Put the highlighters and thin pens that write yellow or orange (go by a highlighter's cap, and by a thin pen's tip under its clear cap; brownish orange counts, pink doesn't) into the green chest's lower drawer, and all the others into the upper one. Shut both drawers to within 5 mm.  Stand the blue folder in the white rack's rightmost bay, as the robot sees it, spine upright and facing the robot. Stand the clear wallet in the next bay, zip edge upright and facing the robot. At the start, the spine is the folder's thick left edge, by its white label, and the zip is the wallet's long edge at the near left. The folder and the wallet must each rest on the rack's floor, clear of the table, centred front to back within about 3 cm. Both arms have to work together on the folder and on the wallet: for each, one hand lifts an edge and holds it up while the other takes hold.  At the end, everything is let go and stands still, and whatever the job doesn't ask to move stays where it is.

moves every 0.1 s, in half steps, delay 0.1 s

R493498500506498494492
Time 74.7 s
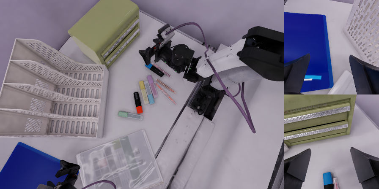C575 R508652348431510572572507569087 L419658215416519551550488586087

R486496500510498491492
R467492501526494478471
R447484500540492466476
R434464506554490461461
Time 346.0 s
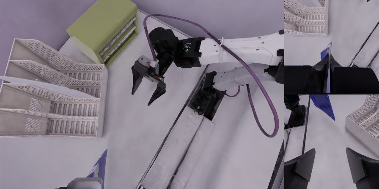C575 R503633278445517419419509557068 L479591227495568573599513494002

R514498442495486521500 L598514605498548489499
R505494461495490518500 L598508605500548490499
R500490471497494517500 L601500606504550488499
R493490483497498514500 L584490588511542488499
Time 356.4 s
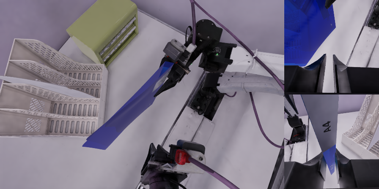C575 R513611280431499428428499569016 L513603244501552586597521486015

R533514562497544485490 L459448528555448467500
R525506563500542486490 L454450529556448469500
R523492562503538491490 L451452528556448469500
R516488564506534491490 L449458528555456475516
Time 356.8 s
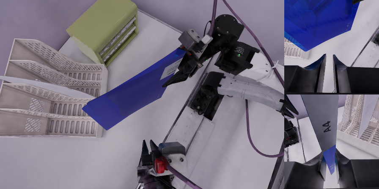C575 R519609288417501445445503583016 L507606247486539591599514509015

R512492564506532491490 L444460528553464481516
R506496563505528489490 L436468531551472490527
R503496561505526489490 L429472534550476495517
R497498560505526489490 L433476536548482499524
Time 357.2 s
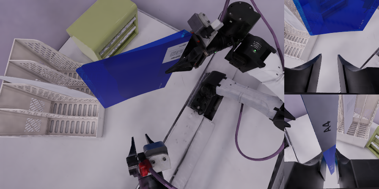C575 R521605298408505461461504592016 L501611249474528592597508525041

R494500559506526491490 L443474536547488502514
R490500560508526494490 L456464535546494503517
R485498563508526497490 L465456531543496503508
R479500562507526500490 L475446527537498501508
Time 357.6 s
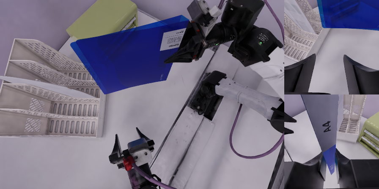C575 R520603305404509473473505596016 L491619253466519592594508533064

R477498562508526504490 L483444521534498501500
R470496559510526508490 L488444515529498500500
R467492558509526510490 L492448510524498500500
R458498552508526512490 L491450508522498500500
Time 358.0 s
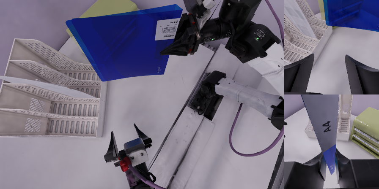C575 R517602312402510484485505599016 L489618255466512593594507534069

R452504547507526510490 L492454506519498499500
R445512540507522507490 L492456506518498498500
R443516536505518504490 L492460506518498498500
R436520531507516503490 L491460504518498498500
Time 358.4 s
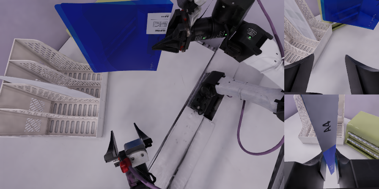C575 R511601315401508491491505600016 L490617255466511593594507534069

R433520526507516503490 L491460504518498498500
R430516518509514503490 L491460504516498499500
R432508514512514507490 L492460503516498499500
R441502516513514508490 L492458503516496499500
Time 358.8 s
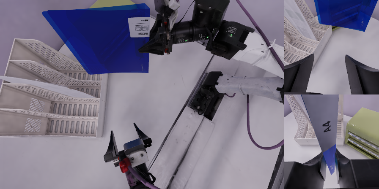C575 R500607316401514493494507600016 L489617255466511593594506533069

R447494519512514511490 L492458503516496499500
R463482520512512514490 L492458503518496498500
R472474519513510515490 L493458504518498498500
R482470517511508517490 L493458504516498499500
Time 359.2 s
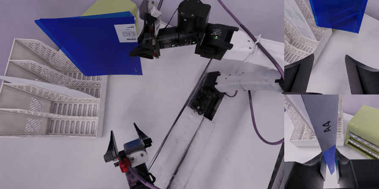C575 R494611316402518496497507600016 L489617255466511594594506533069

R487466513511506517490 L493458504516498499500
R491466511511504517490 L493460504516498499500
R492468510510502515490 L492458503516496499500
R492468510510502515490 L492458503516496499500
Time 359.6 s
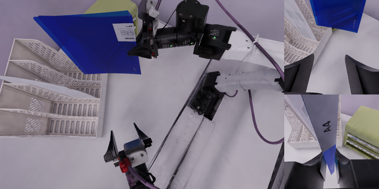C575 R493611316401517499500506600016 L489617255466510594594507533069

R491468508510502515490 L492458503516496499500
R492470510510502515490 L492460503516498499500
R493468507510502515490 L492460503516498499500
R493468507510502515490 L493462504515498497500
R493468507510500515490 L492464503515498497500
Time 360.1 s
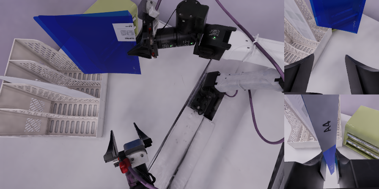C575 R493611316401517499500506600016 L489617255466510594594506533069

R494468509510500515490 L492464503513498498500
R494468509510500515490 L494464502513498498500
R492468510510502515490 L494466502513498498500
R492468510510502515490 L495466503513498498500
R492468510510502515490 L495466503513498498500
R492468510510502515490 L494466502513498498500
R492468510510502515490 L494466502513498498500
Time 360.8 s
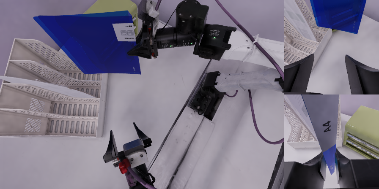C575 R492611316401517499500506600016 L489617255466509594594506534069

R494470509510502515490 L494466502513498498500
R494474509509500513490 L494466502513498498500
R496476508508500512490 L494466502513498498500
R496478508508500512490 L494468502513498498500
